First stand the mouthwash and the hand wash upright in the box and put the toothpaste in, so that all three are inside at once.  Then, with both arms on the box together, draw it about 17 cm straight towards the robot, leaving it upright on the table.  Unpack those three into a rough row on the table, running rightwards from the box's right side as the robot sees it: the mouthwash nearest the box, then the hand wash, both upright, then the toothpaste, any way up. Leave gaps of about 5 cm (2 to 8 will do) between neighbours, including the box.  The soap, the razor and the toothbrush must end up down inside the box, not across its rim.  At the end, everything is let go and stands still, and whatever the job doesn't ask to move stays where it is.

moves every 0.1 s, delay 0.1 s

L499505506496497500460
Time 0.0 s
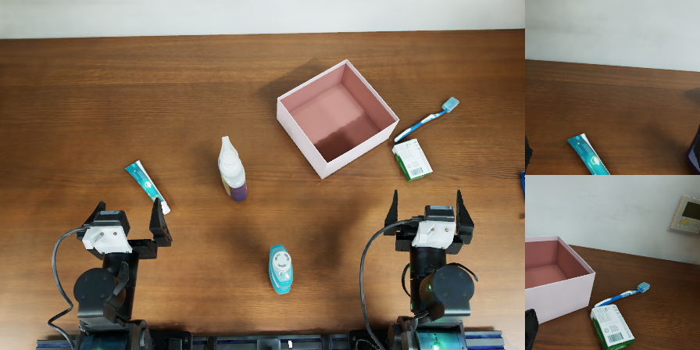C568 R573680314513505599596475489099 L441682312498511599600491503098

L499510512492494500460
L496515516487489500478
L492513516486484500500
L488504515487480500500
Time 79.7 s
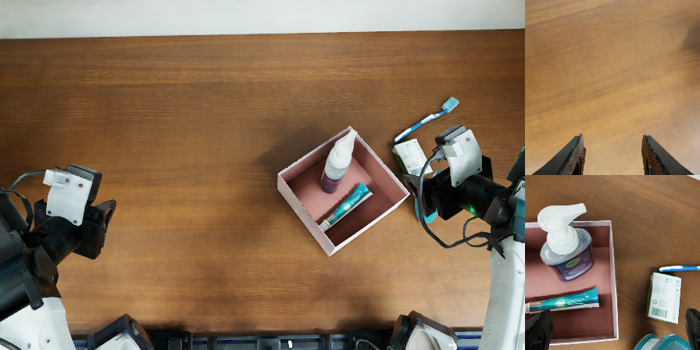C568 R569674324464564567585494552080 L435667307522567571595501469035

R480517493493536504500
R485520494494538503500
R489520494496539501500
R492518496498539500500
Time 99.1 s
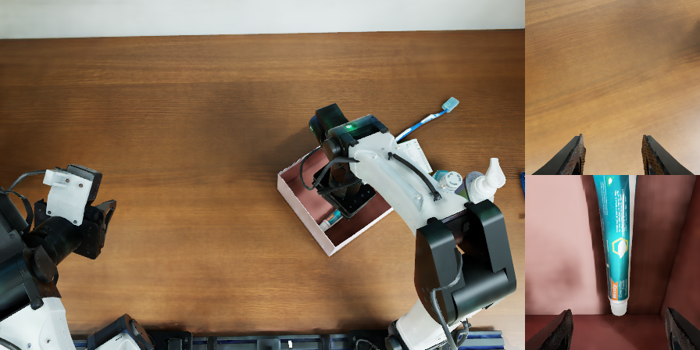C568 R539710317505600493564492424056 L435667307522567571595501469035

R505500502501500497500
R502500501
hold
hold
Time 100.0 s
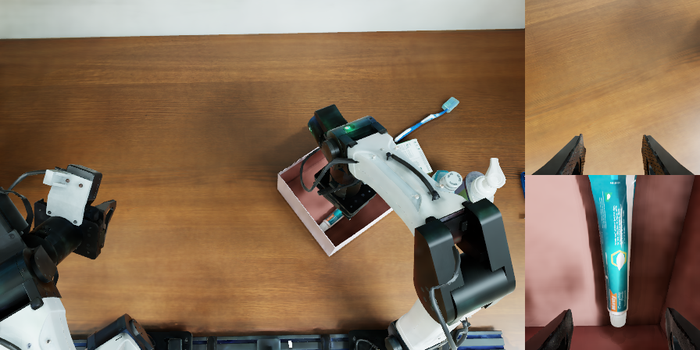C568 R540712318508600495564491424056 L435667307522567571595501469035

R501526495496499502500
R501517496497499502500
R500513497498500502500
R499512498498499503500
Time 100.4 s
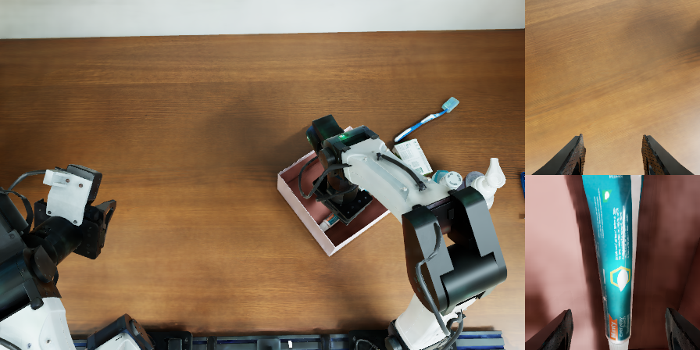C568 R540719317509599493564489424056 L435667307522567571595501469035

R499512498498499503500
R499510497498499503500
R499509497498500503500
R499509498
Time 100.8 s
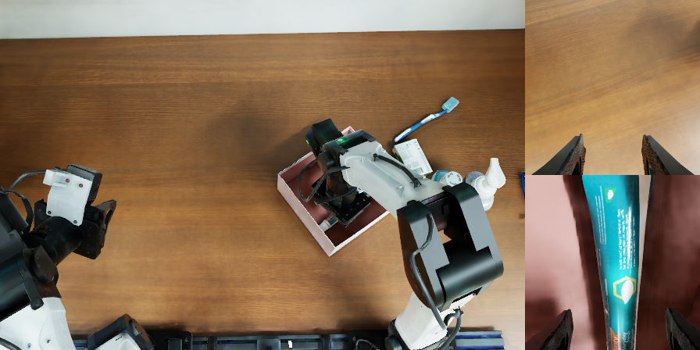C568 R540723317509599493564489424056 L435667307522567571595501469035

R500510498
R500510498
R500506497
R500503498
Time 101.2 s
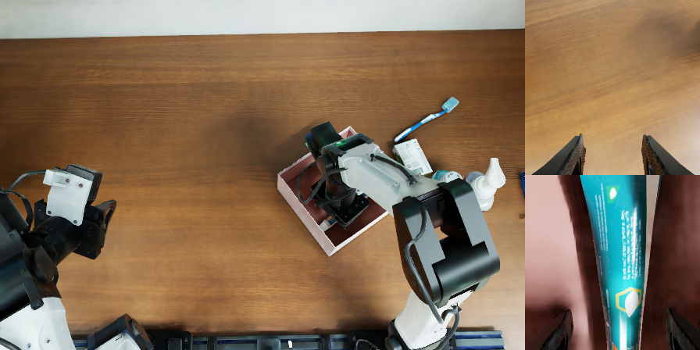C568 R540726317508599493564489424056 L435667307522567571595501469035

hold
hold
hold
hold
R500502499499500502460
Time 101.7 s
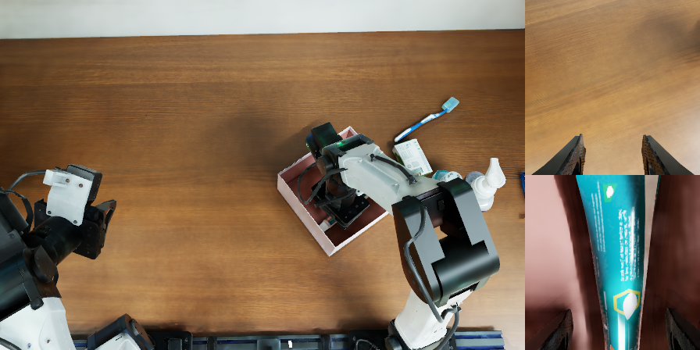C568 R540726317508599493564489424056 L435667307522567571595501469035

R500503499500499501460
R500502499500499500476
R500502499500500500485
R500494499500500500486
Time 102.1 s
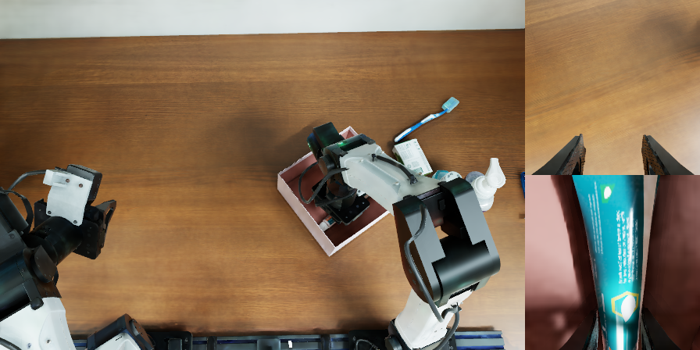C568 R540726317507599492565490424025 L435667307522567571595501469035

R500487499500500500486
R499473500
R499459502
R495442512506500503490
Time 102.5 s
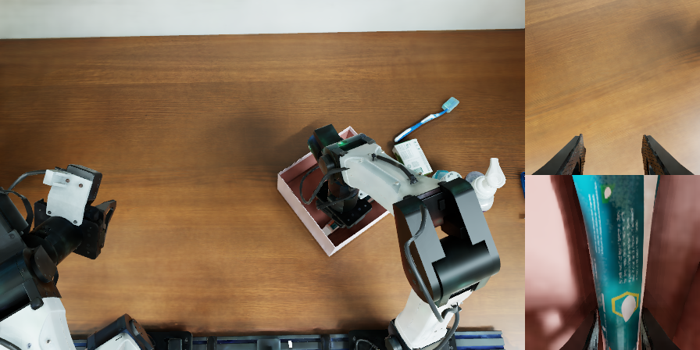C568 R541725313509599486564484425025 L435667307522567571595501469035

R492431517509500504490
R493431516509500504490
R494436514508500503490
R495455511508500503490
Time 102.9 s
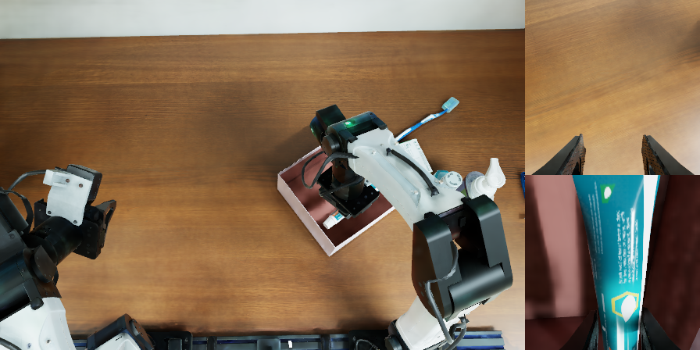C568 R541708314509599486564484425025 L435667307522567571595501469035

R495471510508500503490
R497481507506500502490
R497483506505500502490
R497483506506500502490
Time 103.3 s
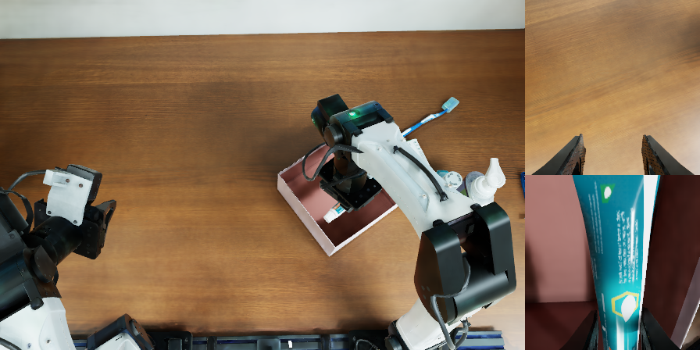C568 R541703316508599488564485425025 L435667307522567571595501469035

R497483506506500502490
R497486505505500502490
R498490504503500501490
R499496502
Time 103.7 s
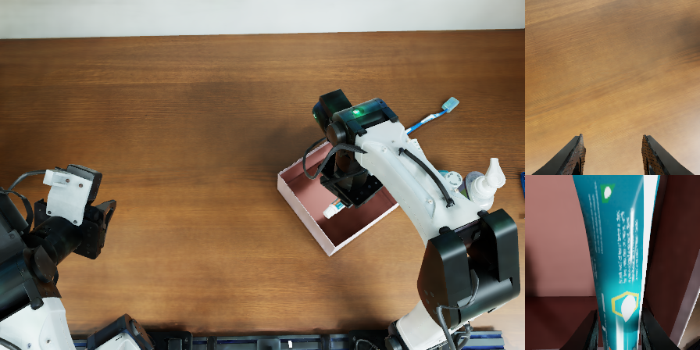C568 R540699317506599492565490424025 L435667307522567571595501469035

R500499500
hold
hold
R507492500500499499490
R514484499
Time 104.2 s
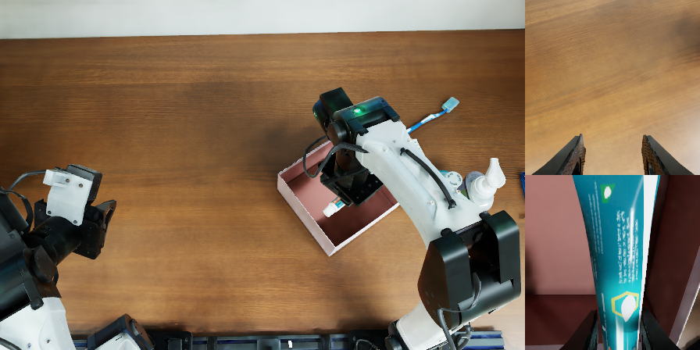C568 R540698317506599492565490424025 L435667307522567571595501469035

R528473497502494499490
R541466496503491499490
R551462493503485498490
R556463492502481498490
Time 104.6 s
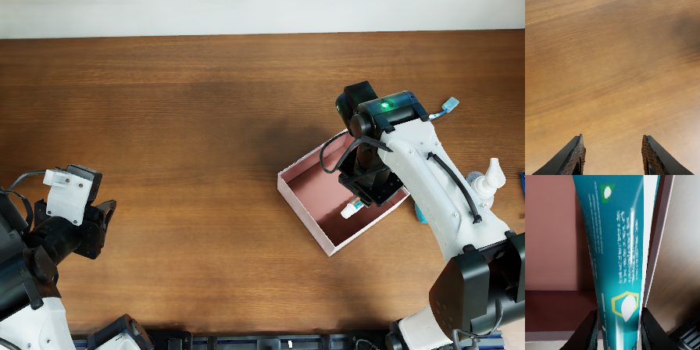C568 R549689314506599491567489426025 L435667307522567571595501469035

R553472494501479498490
R548480497501478498490
R544486498500478498490
R531492499499482498490
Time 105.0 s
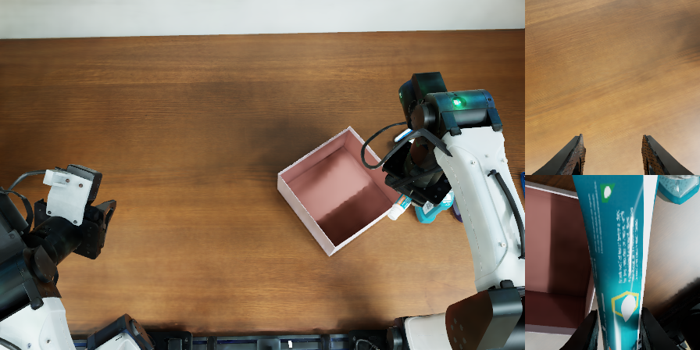C568 R566680311507600494576491436025 L435667307522567571595501469035

R532493500499482498490
R536494500499482498490
R543494500499482498490
R545496502499480498490
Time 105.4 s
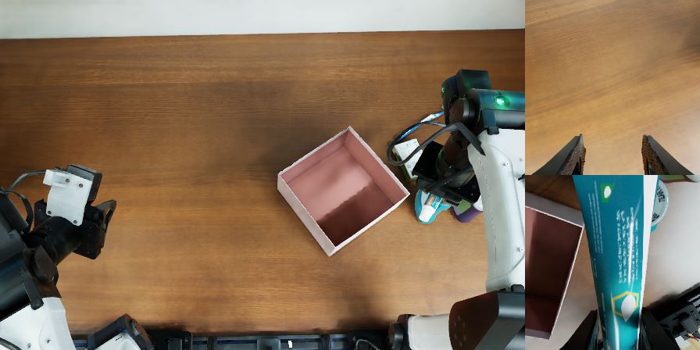C568 R577677311508600495584491447025 L435667307522567571595501469035

R545498505499479498490
R546501506499478498490
R532504507498482498490
R532508508497482499490
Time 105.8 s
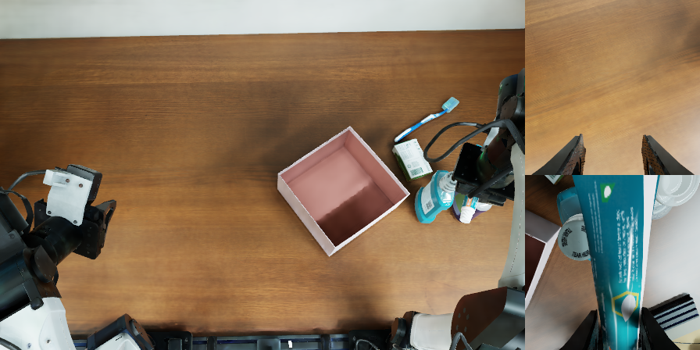C568 R591675310509600499591491460025 L435667307522567571595501469035

R536510510497482499490
R545510511497481500490
R532510509497484500490
R531511510497484501490
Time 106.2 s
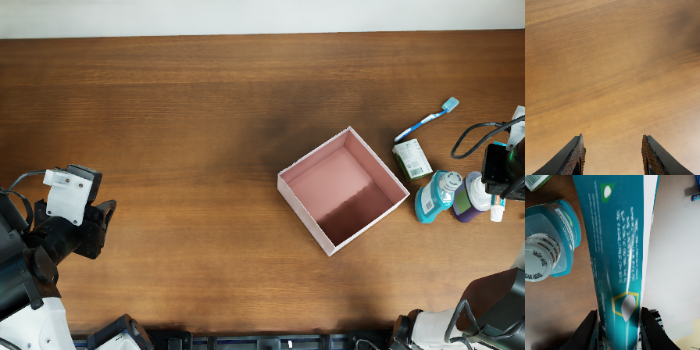C568 R602675311511599499596490473025 L435667307522567571595501469035

R535511512498483501490
R543513514499483501490
R530513511498486502490
R528515512498485502490
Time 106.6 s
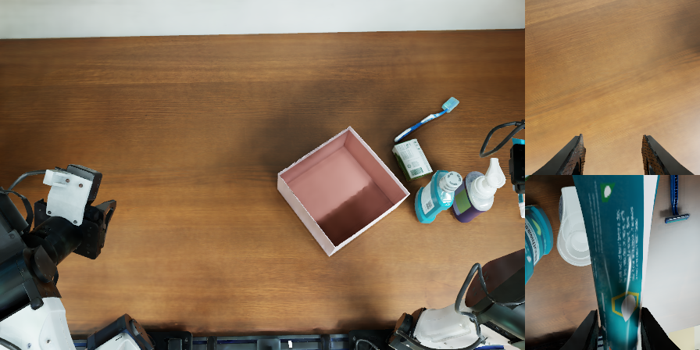C568 R614676313512599500598488486025 L435667307522567571595501469035

R532516516499485502490
R530516515499488502490
R524529512498488503490
R518539511498487504490
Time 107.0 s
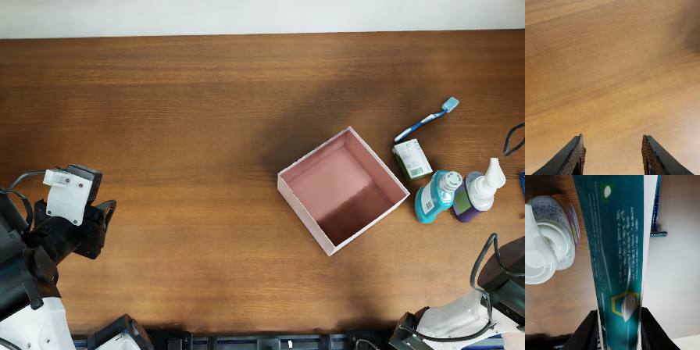C568 R624678316513599501599487497025 L435667307522567571595501469035

R514542508497489505490
R507553502494490507490
R504559502494490506490
R501553500495492506490
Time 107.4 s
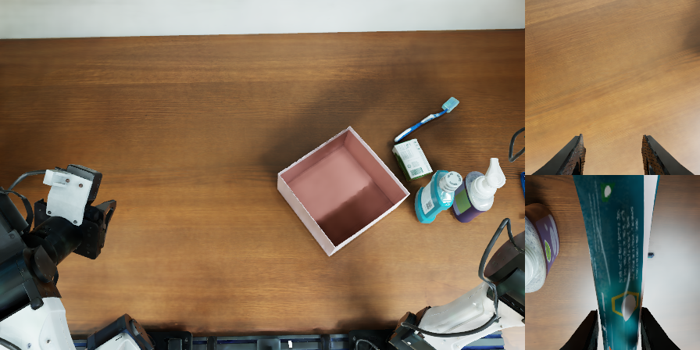C568 R630687319514599504599485507025 L435667307522567571595501469035

R499554498495494507490
R499556498496497506490
R497559498496498506490
R494560495495499507490
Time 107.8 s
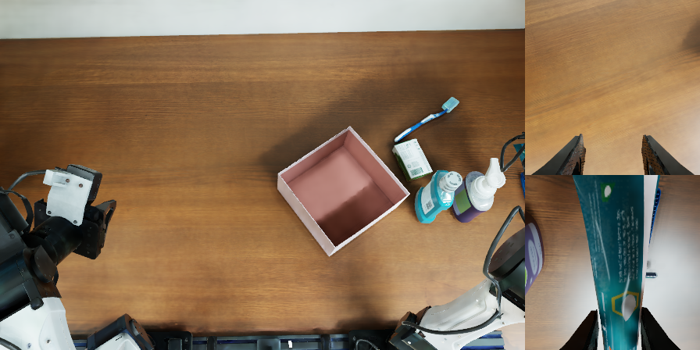C568 R632698321515599504598485512025 L435667307522567571595501469035

R493556494495499507490
R493551494496499506490
R492541494496500506490
R492538493496500506490
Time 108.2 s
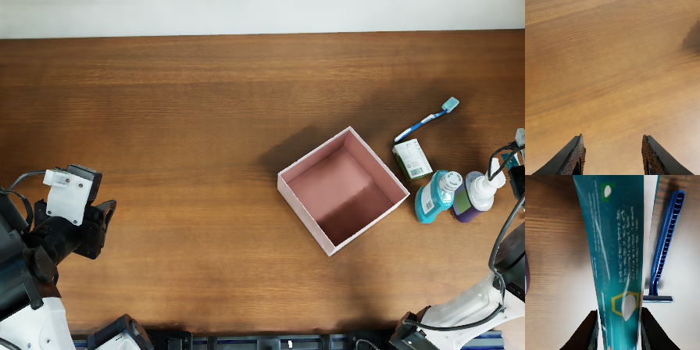C568 R633710321514599503598486513025 L435667307522567571595501469035

R493536494497500506490
R492537494496500506490
R491536493496500506490
R492533494497500505490
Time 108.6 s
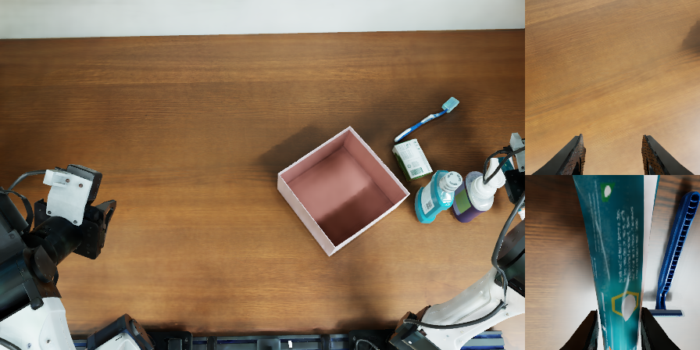C568 R633715322514599503598486513025 L435667307522567571595501469035

R492531494497500505490
R492528493497500506490
R492529493496500506490
R493530494497500505490
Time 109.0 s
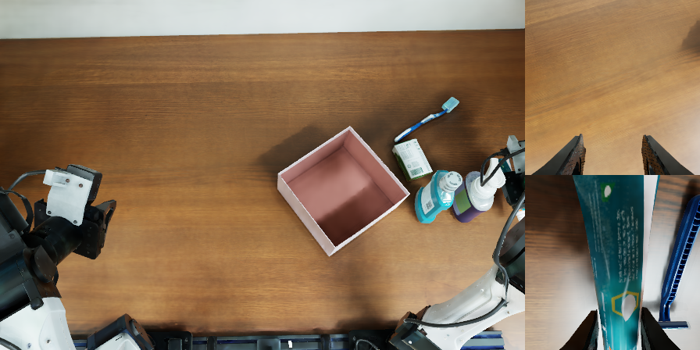C568 R633718322514599504598486513024 L435667307522567571595501469035

R493531494497500505490
R492528492497500505490
R491525492496500506490
R491522492496500506490
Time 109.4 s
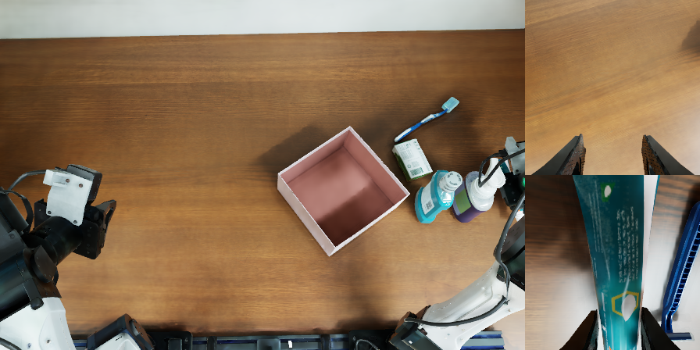C568 R634720323514599504598485513024 L435667307522567571595501469035

R492522492496500506490
R492520493497500505490
R492520493497500505490
R493517493497500505490
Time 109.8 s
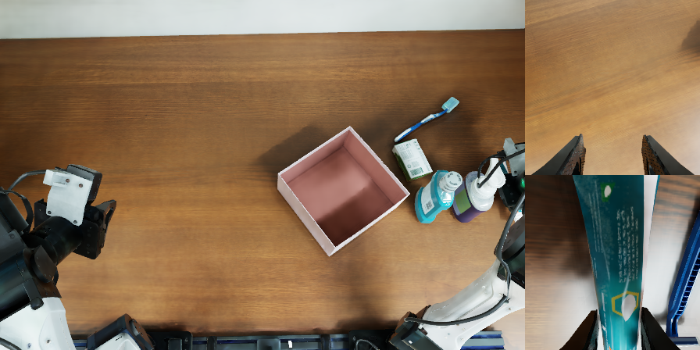C568 R633722322513599503598487513024 L435667307522567571595501469035

R496511495498500503490
R498505498
hold
hold
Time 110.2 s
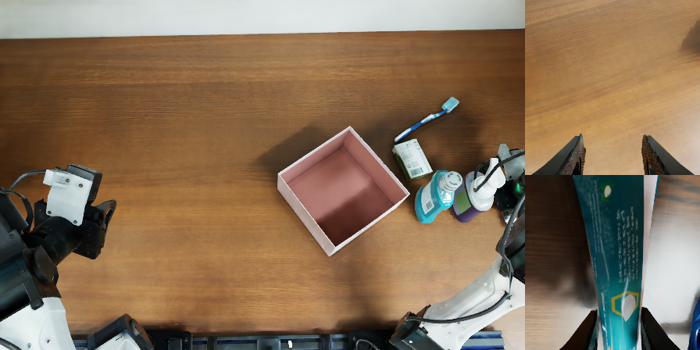C568 R631726321509600501599491513024 L435667307522567571595501469035

hold
hold
R500501500500500500522
R500503500500500500522
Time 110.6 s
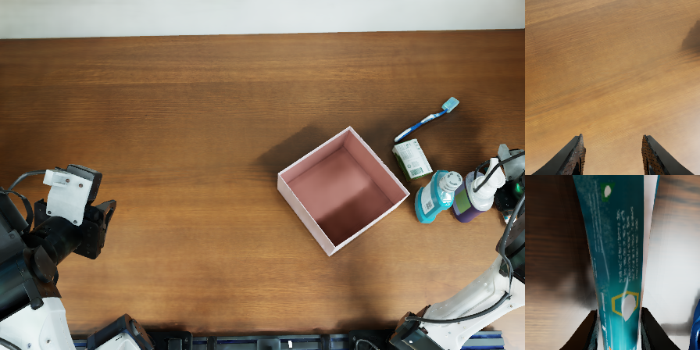C568 R631726321509600501599491513027 L435667307522567571595501469035

R500503500500500500515
R499503499
R499493500502500502500
R499484501505501504500
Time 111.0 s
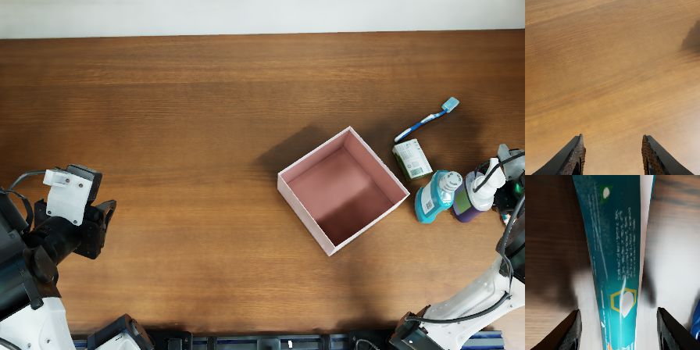C568 R632726321510600502599490513045 L435667307522567571595501469035

R501470503510503507500
R505457507515504508500
R517447513522506508495
R526442518526506507495
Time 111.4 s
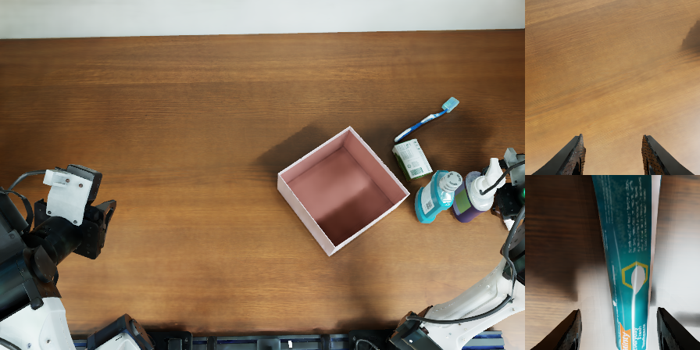C568 R631724318499600506600500508044 L435667307522567571595501469035

R531446517526506507500
R532452515526506508500
R527459518522504506500
R521467520518503506500
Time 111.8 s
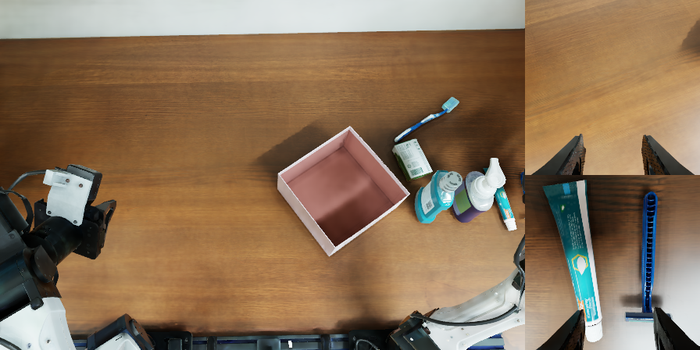C568 R641711320494595529600507499041 L435667307522567571595501469035

R510485520512500505500
R504497517508499504500
R502502512505500502500
R504499510504500500500
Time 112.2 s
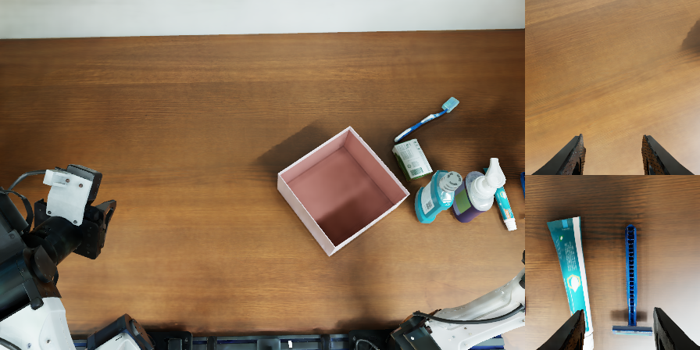C568 R644708324490591539599512498041 L435667307522567571595501469035

R502499508
R500502506
R499506506
R497509505
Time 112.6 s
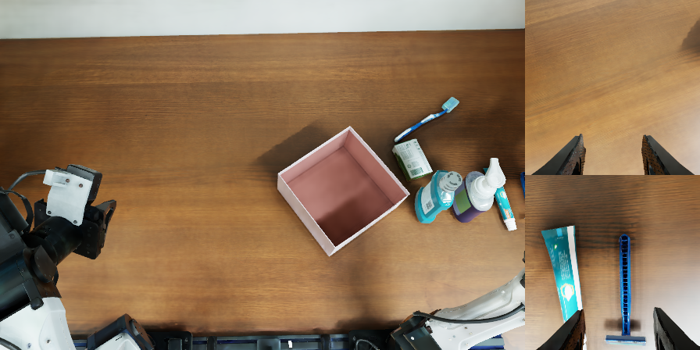C568 R646708326491590542599510499041 L435667307522567571595501469035

R496508503
R496505502
R497502502
R497502502
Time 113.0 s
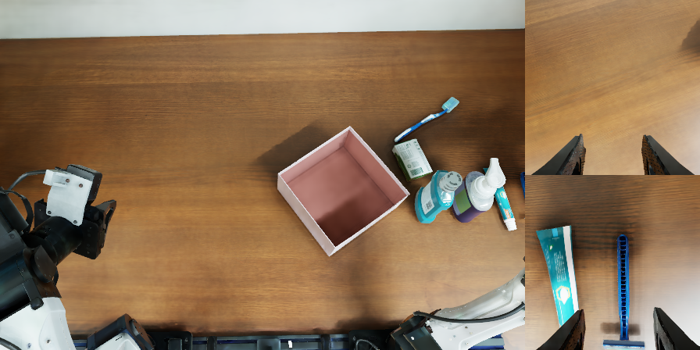C568 R646710326491590542599510499041 L435667307522567571595501469035

R497502502
R497502503
R497502502
R498501501
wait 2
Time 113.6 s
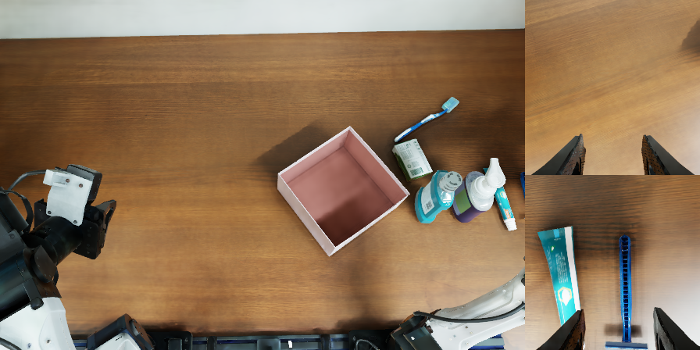C568 R646710326490590542599512498041 L435667307522567571595501469035

hold
R500510502
R500521504
R498528505
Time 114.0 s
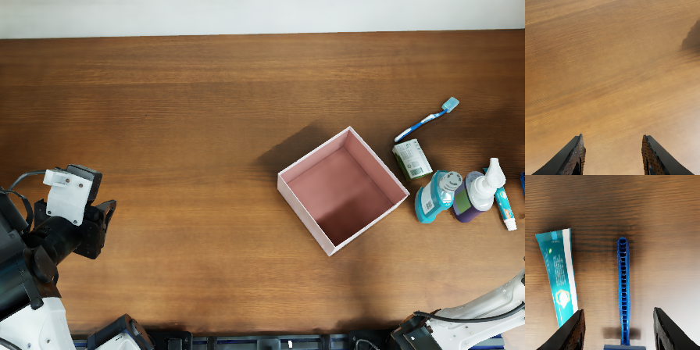C568 R646712327491590543599511498041 L435667307522567571595501469035

R496527504
R497517503
R498512503
R499510503
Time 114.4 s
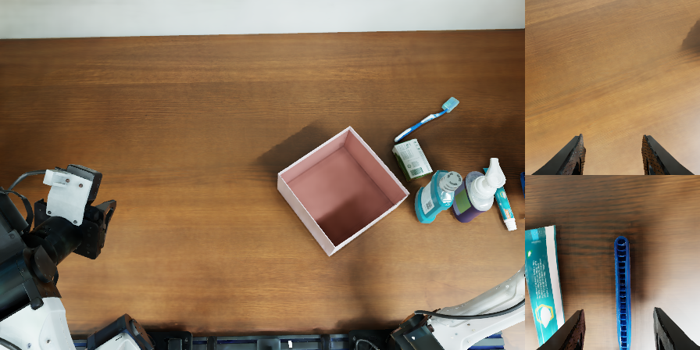C568 R646720328490590543599512498041 L435667307522567571595501469035

R498512502
R498510501
R498509502
R499508502
